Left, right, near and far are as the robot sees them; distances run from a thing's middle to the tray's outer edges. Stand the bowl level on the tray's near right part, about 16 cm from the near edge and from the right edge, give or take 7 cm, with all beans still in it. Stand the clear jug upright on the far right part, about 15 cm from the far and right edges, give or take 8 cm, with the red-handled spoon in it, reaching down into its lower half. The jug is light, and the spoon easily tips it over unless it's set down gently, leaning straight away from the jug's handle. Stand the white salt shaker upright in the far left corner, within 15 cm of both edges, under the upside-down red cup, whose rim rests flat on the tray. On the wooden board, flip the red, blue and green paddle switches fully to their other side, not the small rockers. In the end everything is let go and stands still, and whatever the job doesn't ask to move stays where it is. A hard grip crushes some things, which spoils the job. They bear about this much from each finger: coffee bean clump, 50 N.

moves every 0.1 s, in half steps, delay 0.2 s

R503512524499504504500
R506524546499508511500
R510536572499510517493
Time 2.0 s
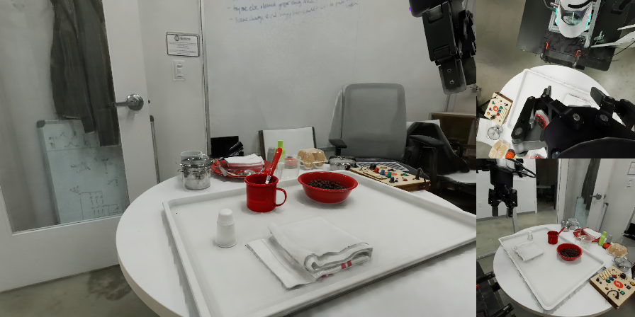C515 R576508339527595486426511434084e632407262

R516544589498512520493
R517546595496512520494
R515548596496514522495
R510546598496514522495
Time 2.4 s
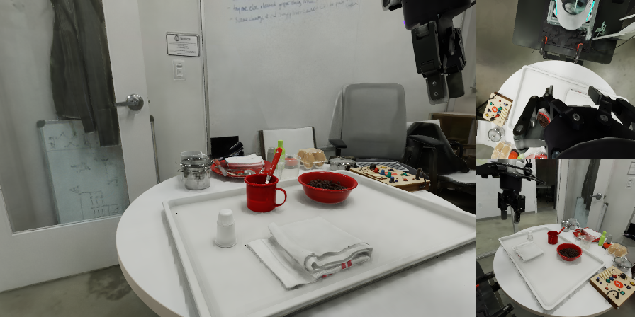C515 R578513347520597485422506437077e630406266

R506542599496514522495
R505540601497514524500
R505540603497512524500
R506540605497512524500
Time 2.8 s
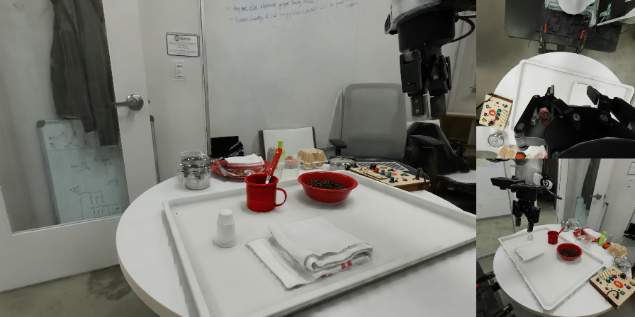C515 R580520360509598482418498443071e627405276

R506542607496512522491
R506542607496514522491
R507544609498514521493
R509544608498514521496
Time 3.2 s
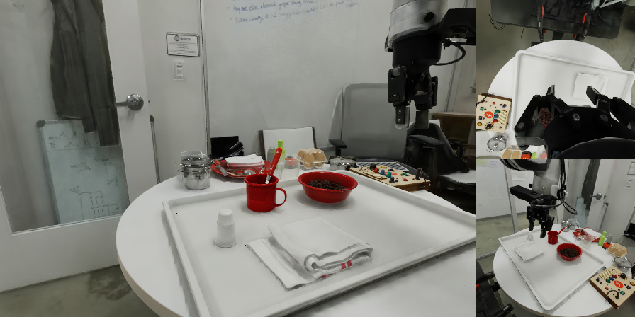C515 R582526372497598481415488449066e623405287

R509544610498512521500
R511544610499512523500
R510546612499512523495
R512546612500512521495
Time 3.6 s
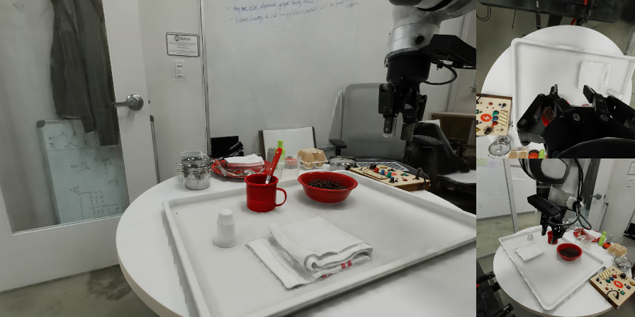C515 R583533385486597479413478456058e619408299

R513546613500512521500
R513546613500512521500
R513546613500512521500
R513546613501512523500
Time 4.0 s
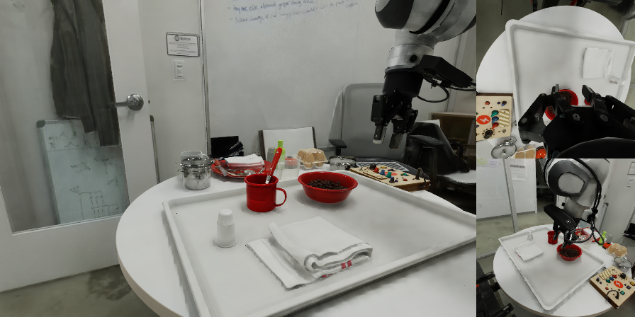C515 R585539398474594480413468462053e616412312

R507532584499508517500
R507530582499508517491
R506530584498508520491
R505530595497510524493
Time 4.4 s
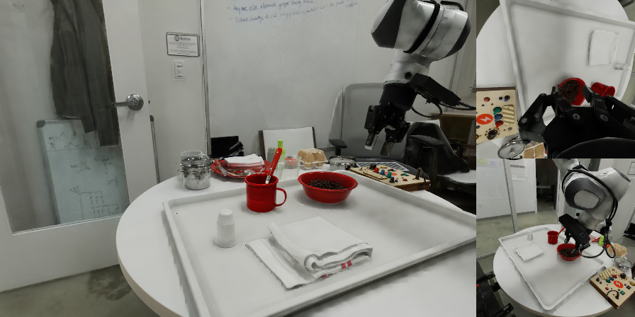C515 R588546411465592482413461468052e615419324

R505540595497510524500
R501546590496510522500
R495544579498508520500
R490538568499506517500
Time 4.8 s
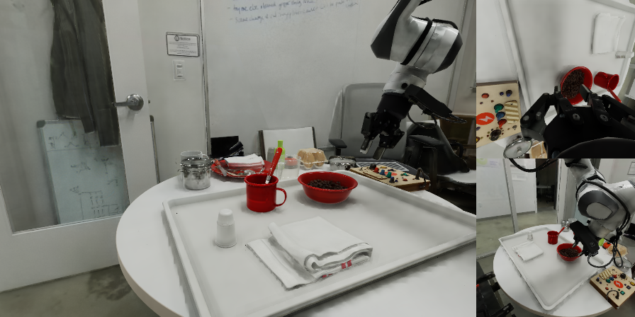C515 R589551422457589484415454474044e615426333

R490524554498502515500
R487518538500500513496
R486514528501500510500
R483512520501500510500
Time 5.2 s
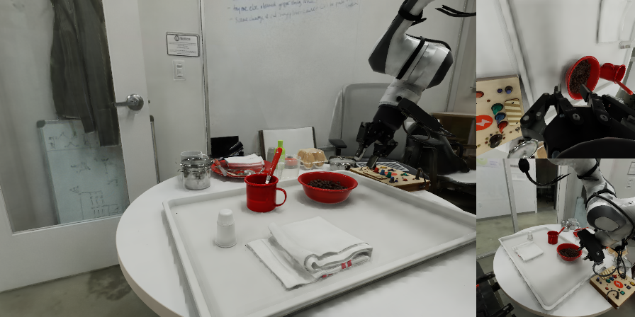C515 R589558430452586485417449478044e616433341

R484510516500500508500
R486510517500500508500
R488512516502500508500
R488512516502502508500
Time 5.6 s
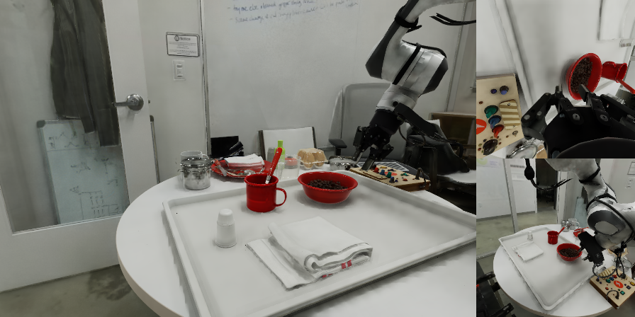C515 R587561431450585484418448478040e616436343

R491510518502502508500
R493506519504502507500
R498500520504500505500
R498498520504500505500
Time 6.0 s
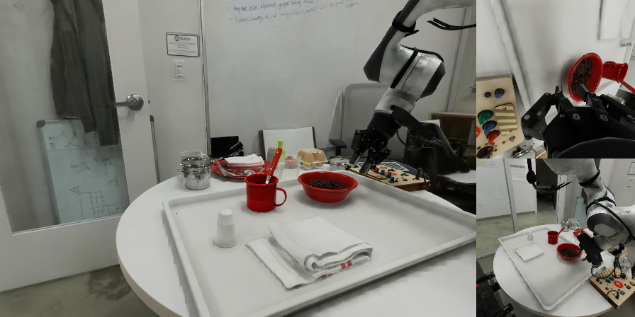C515 R586563431449585483418447479040e616437344

R499496517504500505500
R499496517504500505500
R500498513
R499500509
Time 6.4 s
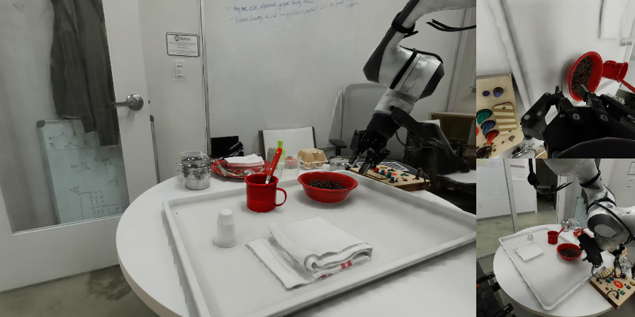C515 R585563432449584484419446478040e616438345

R499500504
hold
hold
hold
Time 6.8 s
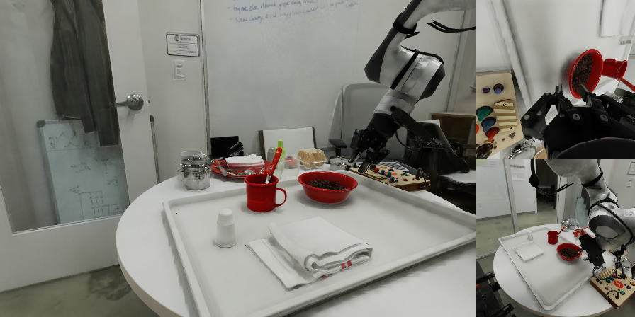C515 R586563433447584485419445478040e617439345

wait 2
R491510492
R483522485
R473540479
R468554477
R469558480
R471554482
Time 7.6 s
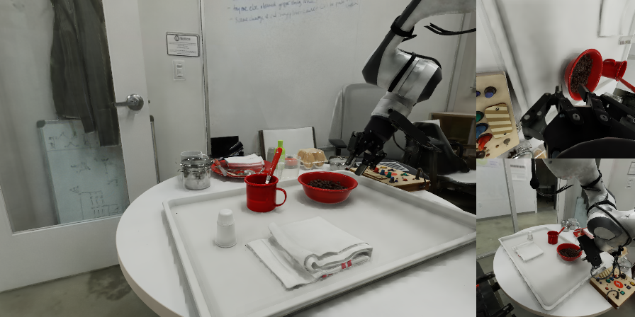C515 R583565432446583484420444478040e617440346

R483536486
R493520492
R498508494
R501502496
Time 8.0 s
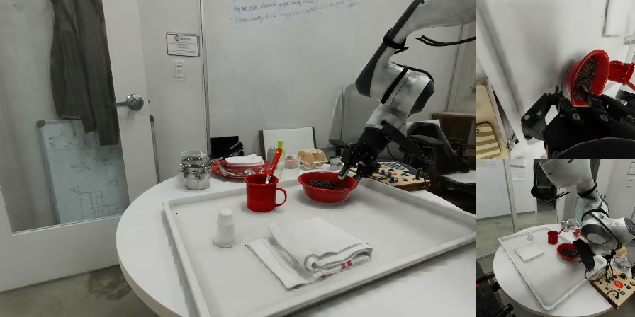C515 R578572430446583484420444478040e615443348

R501502496
R501502496
R500502494
R502502493
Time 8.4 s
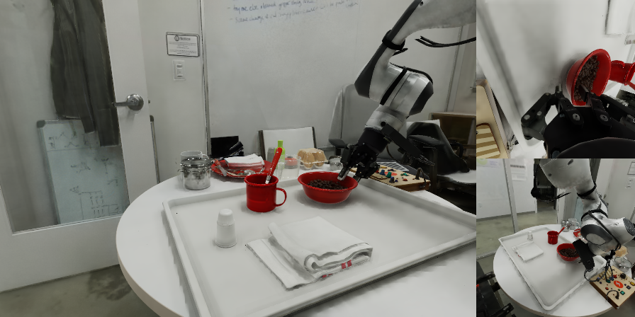C515 R578573430446583484420444478040e615443348

R502500493501500497460
R505498494499502498460
R505494496499502498463
R505492496500500500472
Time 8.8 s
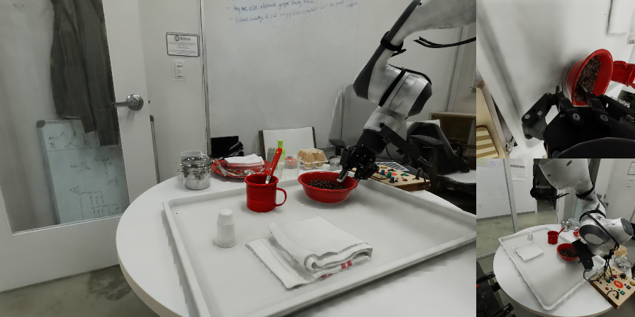C515 R578574430447583485420445478032e614443348

R503492497500500500481
R501496497500500500491
R504480492500500500493
R508464487500500500493
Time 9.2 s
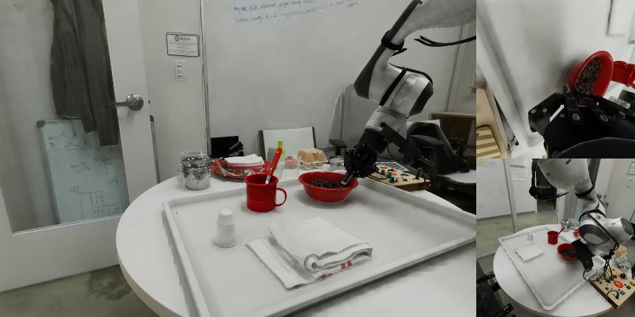C515 R578574430447584485419445478007e614442348

R513446481500500500493
R516434476
R512446477
R507462481
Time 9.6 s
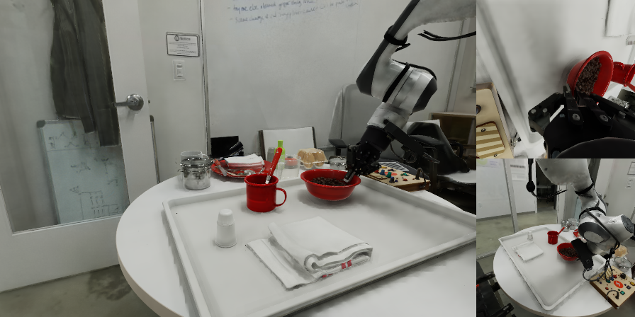C515 R580570429448584486419446478007e614440346

R502480485
R498490488
R498494492
R498494494
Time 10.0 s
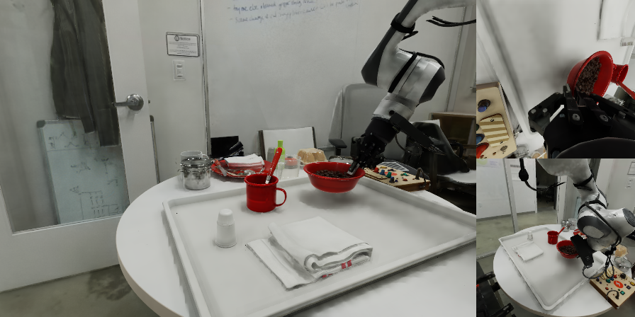C515 R581565427448584487419446478007e615435343

R499492496
R499492498
R500494500
R501496502
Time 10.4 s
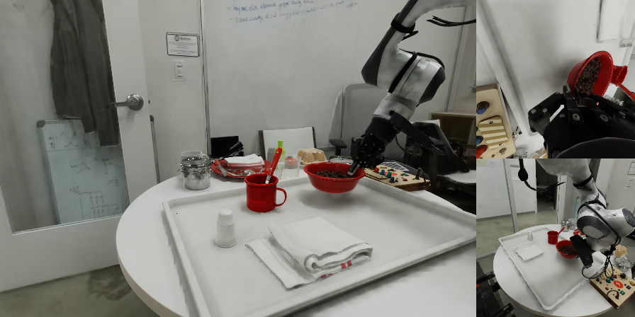C515 R581565426448584486419446478007e615435342

hold
R501500504
R502500506
R502500506
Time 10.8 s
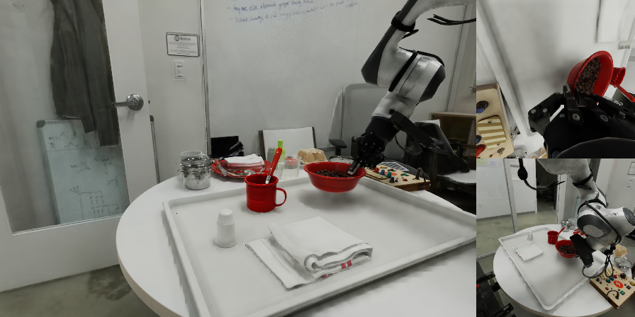C515 R581564425448584485419446477007e615435342

R501502504
R501502504
R501504502
R499504503
R499504503
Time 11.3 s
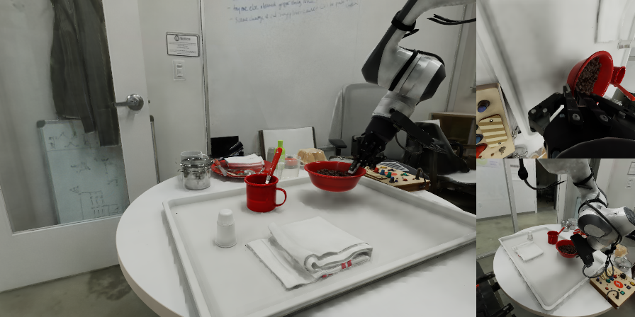C515 R581564426448584485419446478007e616435342

R498504501
R498504501
R515504481
R529504459
R547504435
R558500417
R563490407
R564484404506498500493
R564482402508498500493
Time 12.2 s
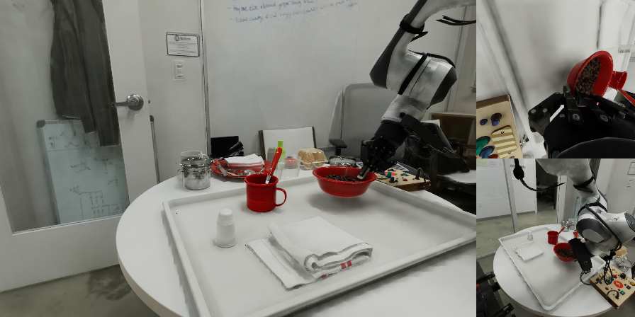C515 R587567419447583483419445480007e618433341

R564482402508500500493
R559494408508500500493
R552502419510500499493
R543508430510500499493
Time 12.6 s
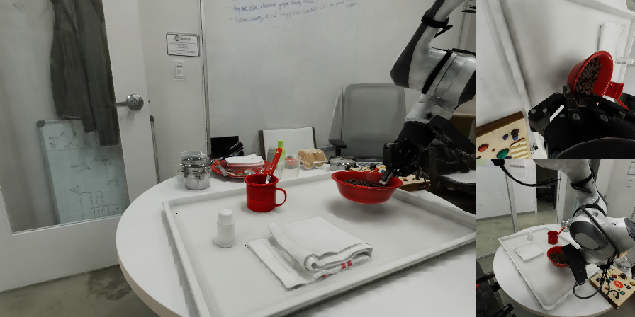C515 R596566408447583482420444480007e621428336

R535510443510500499493
R522504462510502499493
R515506474510502499493
R510508480510502499493
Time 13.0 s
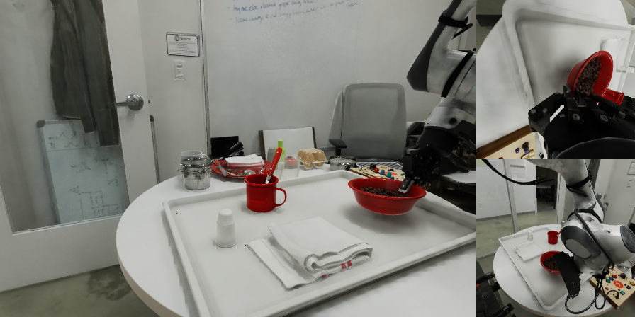C515 R602569398447583481420444480007e623425333

R511510482510502499493
R512512484510502499493
R512514486510502499493
R513514488510502499493
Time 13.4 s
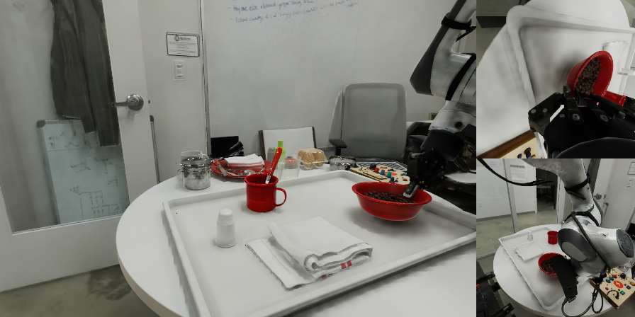C515 R603570396447583481420444479007e624425333

R512514490508502500493
R510512493508504500493
R509512495508504500493
R507510496508502500493
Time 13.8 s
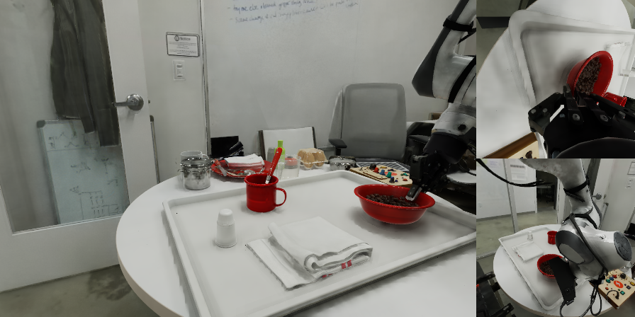C515 R604571394447583481420444479007e624425333

R507510496508502500493
R507510496508502500493
R507510496508502500493
R506508494508502500493
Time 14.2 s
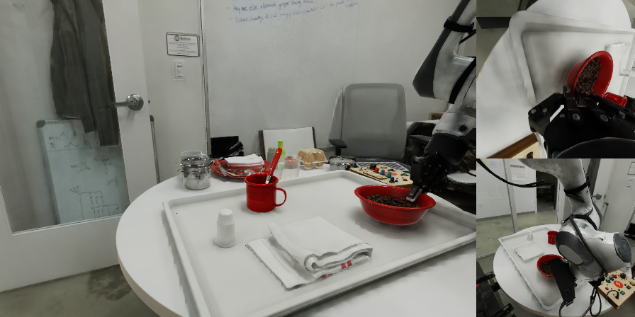C515 R604572394447583482420444479007e624425333

R505504494
R501500497502500499533
R500496500502500499533
R500496500500500500531
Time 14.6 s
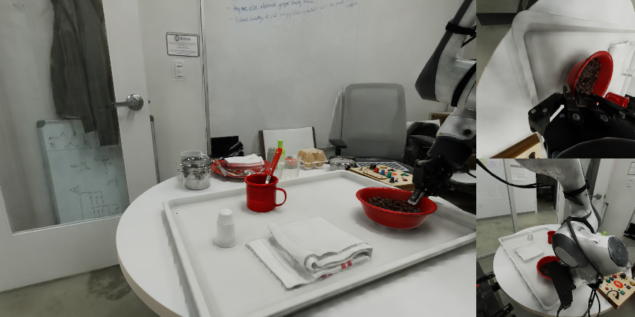C515 R605574394447583485419445478008e624425333

R500496500500500500522
R499498498500500500514
R499498498500500500505
hold
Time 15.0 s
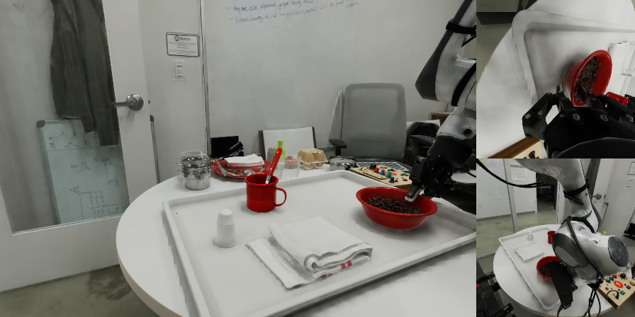C515 R605573394447583485419445478037e624425333

hold
R516476505
R531452511
R542444535501500491493
R548442552500498485493
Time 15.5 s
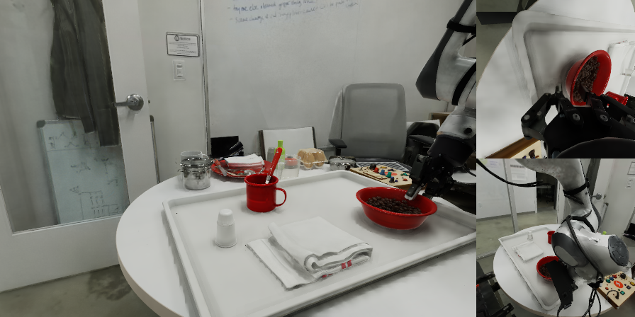C515 R606572394447584486419445478040e624424332

R544446568498498482495
R528464554496498487500
R524478562497500484492
R522490569495500478492
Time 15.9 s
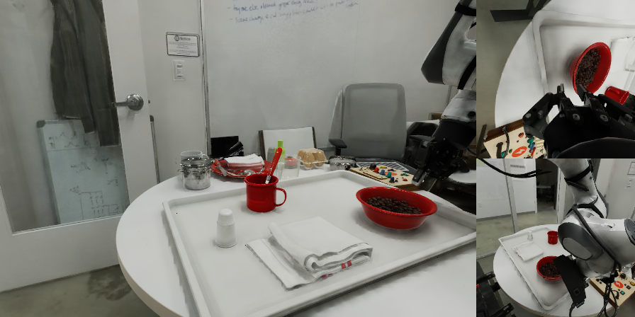C515 R613564402452587490416451476033e625421329

R524496585498500473492
R520504576497500476500
R522512583499500475493
R529516592499500471493
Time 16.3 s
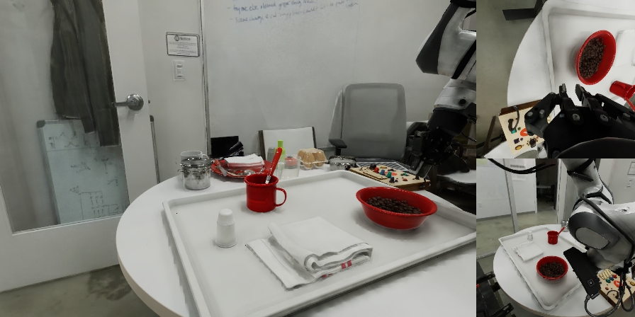C515 R616559411459591492413458475024e624422329

R534516602501500468494
R530518589500500473500
R529518592500500473492
R532518597501502470492
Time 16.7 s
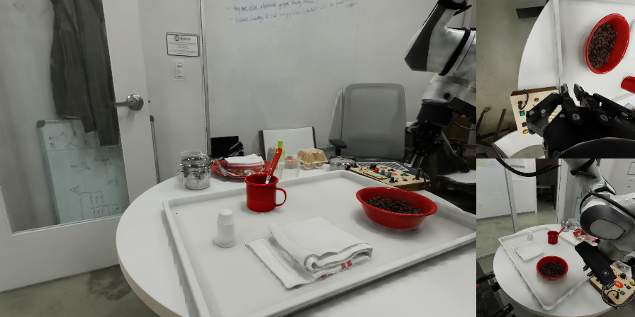C515 R619557422469595494409468474017e622424332

R535516606502502466492
R528518590501502470500
R526522595501500470492
R527528592501500470492
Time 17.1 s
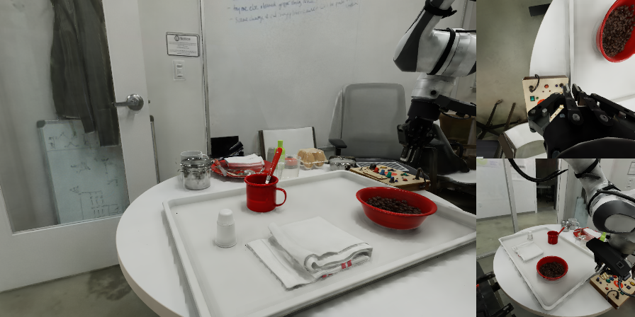C515 R622556434479598497406479474009e620428336

R529528592501500470494
R526530584500502473500
R521528567499502477500
R516536550497502482500
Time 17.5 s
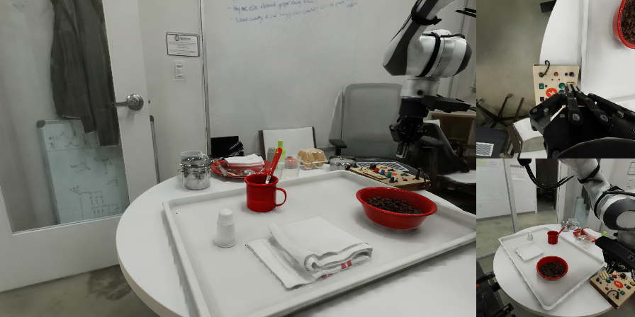C515 R625556444489599500404489473001e617433341

R513542536495500485499
R510544526496500487499
R509542522496500487499
R509540522496502487499
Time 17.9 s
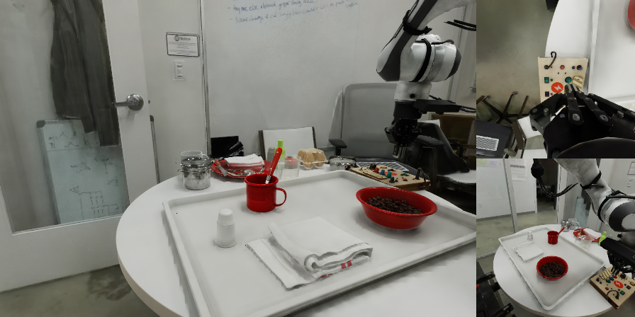C515 R627558450493600501404494473001e616438345

R509538522496502487499
R509538522498500488499
R509536522498500488499
R509532520498500488499
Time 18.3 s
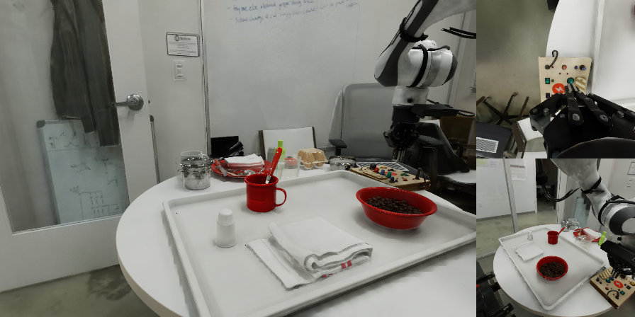C515 R627562451495600500404495474001e616441347

R508526518498500488499
R507522517499500490499
R507520515499502490499
R507518515499502490499
